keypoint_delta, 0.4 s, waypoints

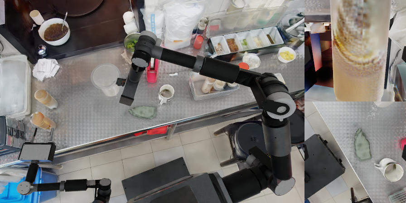R -98 762 332, -23 97 10, 26 -3 97, 82. L -583 1075 244, 1 14 99, -100 0 1, 82. Base. Camera 1157, 0 93 36, 100 0 0

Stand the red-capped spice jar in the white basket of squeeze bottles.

L499496469497502499497503502 B500500501
